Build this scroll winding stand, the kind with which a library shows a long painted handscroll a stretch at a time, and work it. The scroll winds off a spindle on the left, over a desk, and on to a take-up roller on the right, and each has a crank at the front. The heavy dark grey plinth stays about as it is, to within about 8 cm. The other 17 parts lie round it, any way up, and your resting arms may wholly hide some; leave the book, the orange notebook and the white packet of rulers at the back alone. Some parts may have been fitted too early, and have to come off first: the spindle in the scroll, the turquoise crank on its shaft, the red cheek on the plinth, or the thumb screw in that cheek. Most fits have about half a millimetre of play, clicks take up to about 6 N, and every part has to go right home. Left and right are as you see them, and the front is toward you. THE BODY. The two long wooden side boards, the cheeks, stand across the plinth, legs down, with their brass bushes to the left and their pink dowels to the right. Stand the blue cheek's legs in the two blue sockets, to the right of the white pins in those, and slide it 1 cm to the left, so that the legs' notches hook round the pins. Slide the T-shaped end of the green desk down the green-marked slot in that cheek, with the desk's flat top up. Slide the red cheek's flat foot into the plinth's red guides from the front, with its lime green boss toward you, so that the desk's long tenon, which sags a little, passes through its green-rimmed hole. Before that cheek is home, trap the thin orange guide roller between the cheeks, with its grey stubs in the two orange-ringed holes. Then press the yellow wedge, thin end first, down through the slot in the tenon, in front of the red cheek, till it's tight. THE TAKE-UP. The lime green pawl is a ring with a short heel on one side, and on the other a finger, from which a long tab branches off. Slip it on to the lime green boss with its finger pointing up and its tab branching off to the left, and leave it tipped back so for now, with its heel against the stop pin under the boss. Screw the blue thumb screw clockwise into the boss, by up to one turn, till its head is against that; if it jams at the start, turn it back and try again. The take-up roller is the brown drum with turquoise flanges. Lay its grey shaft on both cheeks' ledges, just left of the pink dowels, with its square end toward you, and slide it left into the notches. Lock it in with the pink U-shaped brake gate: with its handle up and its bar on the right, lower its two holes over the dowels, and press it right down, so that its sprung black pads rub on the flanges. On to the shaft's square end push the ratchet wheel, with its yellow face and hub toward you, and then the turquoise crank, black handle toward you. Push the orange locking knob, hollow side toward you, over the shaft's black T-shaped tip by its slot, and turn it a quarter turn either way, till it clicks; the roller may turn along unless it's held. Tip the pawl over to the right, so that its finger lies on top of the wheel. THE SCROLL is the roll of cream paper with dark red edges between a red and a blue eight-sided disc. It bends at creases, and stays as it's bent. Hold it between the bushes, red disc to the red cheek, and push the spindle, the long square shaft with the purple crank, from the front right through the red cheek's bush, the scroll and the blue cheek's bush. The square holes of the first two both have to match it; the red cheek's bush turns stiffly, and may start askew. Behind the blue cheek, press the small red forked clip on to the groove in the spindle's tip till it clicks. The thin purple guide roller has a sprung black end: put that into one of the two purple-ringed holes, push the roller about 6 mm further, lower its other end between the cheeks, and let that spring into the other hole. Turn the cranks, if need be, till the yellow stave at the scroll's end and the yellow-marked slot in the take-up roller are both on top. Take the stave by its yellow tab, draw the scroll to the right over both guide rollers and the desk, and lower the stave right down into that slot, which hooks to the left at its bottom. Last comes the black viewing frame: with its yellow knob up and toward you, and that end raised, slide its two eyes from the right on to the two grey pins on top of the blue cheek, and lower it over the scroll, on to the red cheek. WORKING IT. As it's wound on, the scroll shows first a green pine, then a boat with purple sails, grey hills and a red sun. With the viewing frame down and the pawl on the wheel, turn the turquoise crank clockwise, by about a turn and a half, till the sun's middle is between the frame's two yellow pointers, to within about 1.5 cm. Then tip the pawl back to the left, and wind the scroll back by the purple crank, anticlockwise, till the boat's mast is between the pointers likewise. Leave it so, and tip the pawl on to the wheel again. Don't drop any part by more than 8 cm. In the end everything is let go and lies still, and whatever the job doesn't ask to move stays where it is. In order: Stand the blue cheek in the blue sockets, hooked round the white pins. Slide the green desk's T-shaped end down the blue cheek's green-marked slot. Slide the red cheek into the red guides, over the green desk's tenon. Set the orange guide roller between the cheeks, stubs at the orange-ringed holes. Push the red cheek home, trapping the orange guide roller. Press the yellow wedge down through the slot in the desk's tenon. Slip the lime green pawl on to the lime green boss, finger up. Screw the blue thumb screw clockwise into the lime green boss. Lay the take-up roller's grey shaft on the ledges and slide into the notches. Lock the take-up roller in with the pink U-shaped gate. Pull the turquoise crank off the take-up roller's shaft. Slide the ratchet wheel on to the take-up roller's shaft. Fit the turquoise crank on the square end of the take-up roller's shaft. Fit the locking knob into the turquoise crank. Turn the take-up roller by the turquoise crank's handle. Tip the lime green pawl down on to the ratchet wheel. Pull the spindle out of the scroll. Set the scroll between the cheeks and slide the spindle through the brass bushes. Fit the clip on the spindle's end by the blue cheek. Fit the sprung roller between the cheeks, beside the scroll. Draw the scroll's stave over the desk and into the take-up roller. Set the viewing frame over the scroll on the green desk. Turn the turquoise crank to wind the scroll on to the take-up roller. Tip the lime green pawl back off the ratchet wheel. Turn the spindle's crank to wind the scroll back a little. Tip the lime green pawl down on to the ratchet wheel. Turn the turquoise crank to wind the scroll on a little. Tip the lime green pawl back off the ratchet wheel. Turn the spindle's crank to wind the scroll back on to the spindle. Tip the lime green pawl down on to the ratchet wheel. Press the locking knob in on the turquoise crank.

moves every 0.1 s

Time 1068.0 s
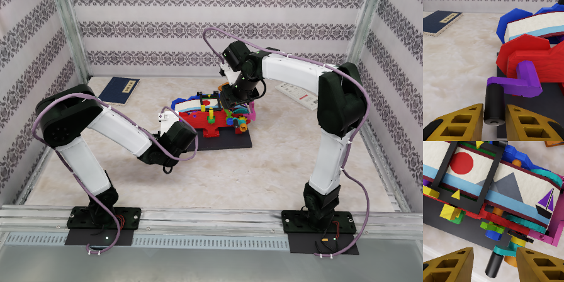C544 R514664466477586545589501545035 L463683452490536593599503510015

L491525493494504506500
L494527494494505506500
L496529494494506506500
L500529494494506505500
